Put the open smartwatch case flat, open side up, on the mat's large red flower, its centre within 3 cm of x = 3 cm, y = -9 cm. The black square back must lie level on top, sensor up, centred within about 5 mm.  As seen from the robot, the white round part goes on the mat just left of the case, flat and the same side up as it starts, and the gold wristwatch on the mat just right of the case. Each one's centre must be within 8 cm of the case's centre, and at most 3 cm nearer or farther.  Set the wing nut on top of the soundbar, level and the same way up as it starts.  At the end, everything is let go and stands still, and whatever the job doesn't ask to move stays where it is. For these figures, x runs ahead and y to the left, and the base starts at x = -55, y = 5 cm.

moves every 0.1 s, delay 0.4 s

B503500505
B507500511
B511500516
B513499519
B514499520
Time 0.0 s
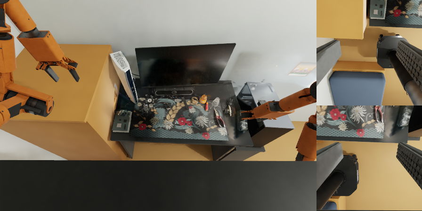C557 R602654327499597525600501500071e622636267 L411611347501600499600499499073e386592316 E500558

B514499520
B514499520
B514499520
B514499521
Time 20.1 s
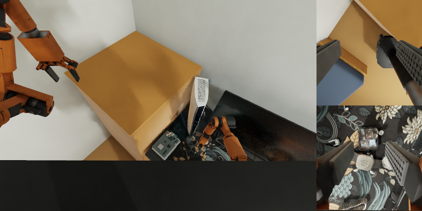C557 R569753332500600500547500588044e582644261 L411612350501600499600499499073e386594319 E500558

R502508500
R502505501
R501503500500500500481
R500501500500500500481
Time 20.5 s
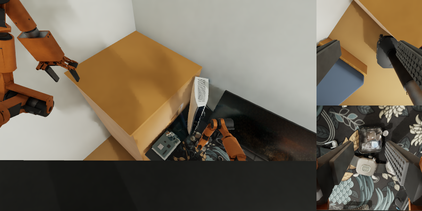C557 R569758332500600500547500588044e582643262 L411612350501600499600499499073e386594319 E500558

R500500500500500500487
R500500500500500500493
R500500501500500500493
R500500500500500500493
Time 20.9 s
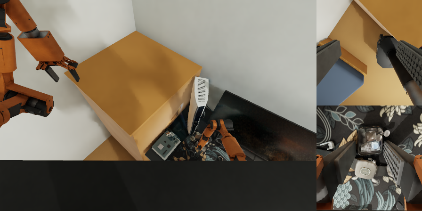C557 R569759333500600500547500588034e582643263 L411612350501600499600499499073e386594319 E500558

R500493500
R500486500
R499473486500505500490
R497463471500510500490
R497461463500507500490
R497460464
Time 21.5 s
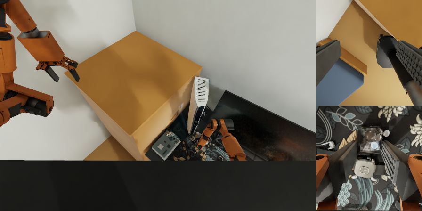C557 R569756333500600501548499588034e582644259 L411612350501600499600499499073e386594319 E500558

R497461464
R496461465
R498478479
R500495493
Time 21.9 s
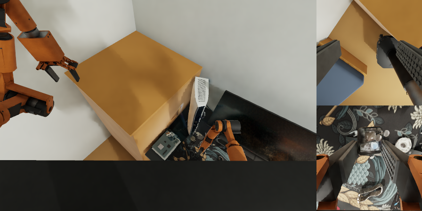C557 R569739320500600501556499583034e581647245 L411612350501600499600499499073e386594319 E500558

hold
hold
hold
R508509492e508501492
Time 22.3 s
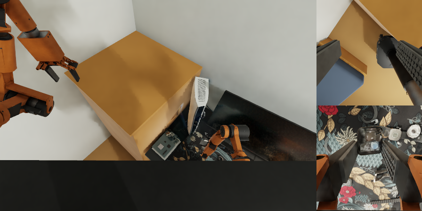C557 R567729311500600500556500583034e581648233 L411612350501600499600499499073e386594318 E500558

R529530467500504499490e531502466
R553549434501508499490e557498437
R568554406500509499490e573486417
R570543394499509500490e575472417
R559526404498507500490e565465432
R538512435498504500490e542473458
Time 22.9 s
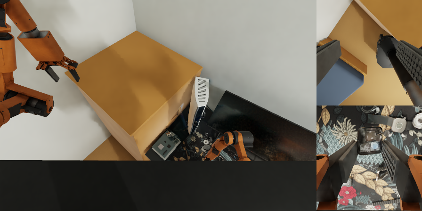C557 R578740299500600503561498579034e592645221 L410612350501600499600499499073e386594319 E500558

R515504475e517488484
R503501495
hold
hold
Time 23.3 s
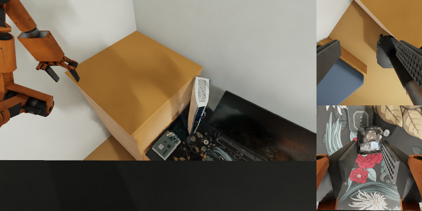C557 R602753259500600500569500572034e616637195 L411612350501600499600499498073e386594319 E500558

hold
R500505500
R499509500
R499511500
R499511501
R500508501
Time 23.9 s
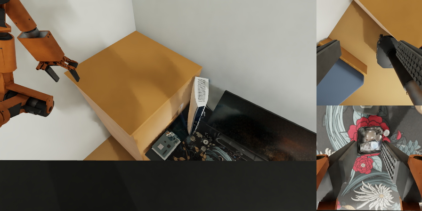C557 R602754260500600500569500572034e618635193 L411612350501600499600499499073e386594319 E500558

R500505500
R500503500500500500514
R500501500500500500510
R500500500500500500508
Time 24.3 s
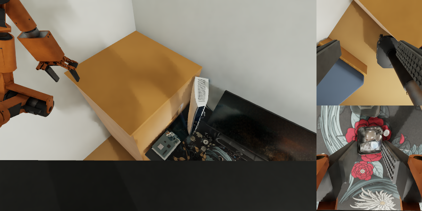C557 R602758260500600500569500572034e617636194 L411612350501600499600499499073e386594319 E500558

hold
hold
hold
R500494500
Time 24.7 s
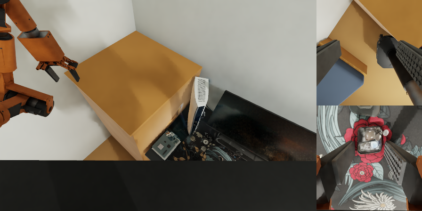C557 R602758260500600500569500572042e617637194 L411612350501600499600499499073e386594319 E500558

R500488500
R492484506500500500505
R485482512500500500505
R482481515500500500505
R482480516
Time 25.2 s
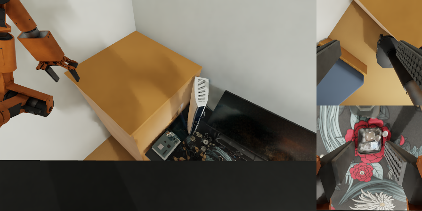C557 R601756261500600501569500572042e617637194 L411612350501600499600499499073e386594319 E500558

R490489509
R497497502
hold
hold
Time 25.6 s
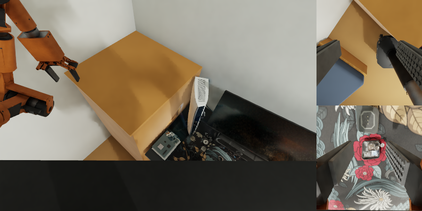C557 R595748265500600500569500572046e615638195 L411612350501600499600499499073e386594319 E500558

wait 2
R497506502
R494511504
R493512503500499500500
R493511504
R493512503
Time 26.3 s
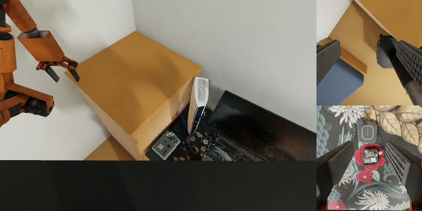C557 R594748266500600500569500572046e613639197 L411612350501600499600499499073e386594319 E500558

R495507502
R498507501
R500511501
R500512501
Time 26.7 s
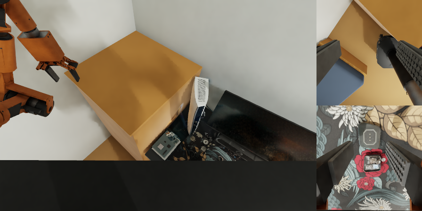C557 R591753268500600500569500573046e611640199 L411612350501600499600499499073e386594319 E500558

R500512501
R500508500
R499505500
R499503500500499500483
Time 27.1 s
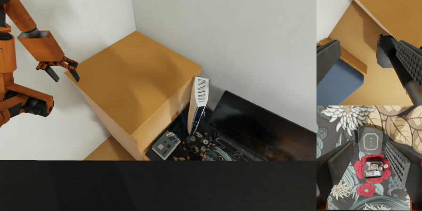C557 R591757268500600500569500573046e610641200 L411612350501600499600499499073e386594319 E500558

R500501500500499500483
R500500500500499500487
R500500500500500500493
R500500500500500500493
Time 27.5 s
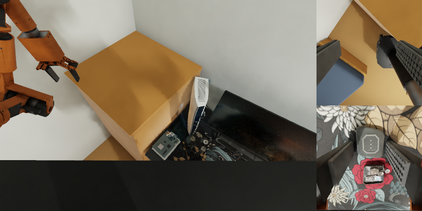C557 R590759268500600500568500573042e610641201 L411612350501600499600499499073e386594319 E500558

R500501500500500500493
R500495500
R500488501
R507485496
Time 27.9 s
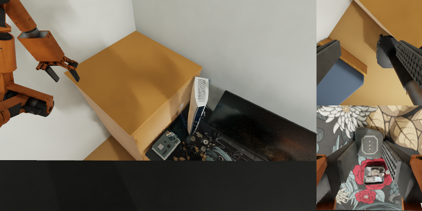C557 R590759268500600500568500574036e610641201 L411612350501600499600499499073e386594319 E500558

R514484490500501500490
R517484487
R516484487500501500490
R509491492
R503498497
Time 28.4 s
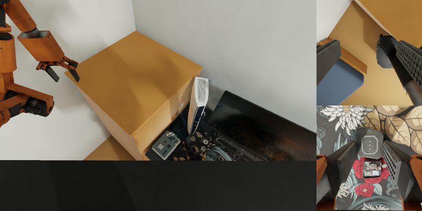C557 R593754267500600501568500573036e612640199 L411612350501600499600499499073e386594319 E500558

hold
hold
R502503499
R503505498
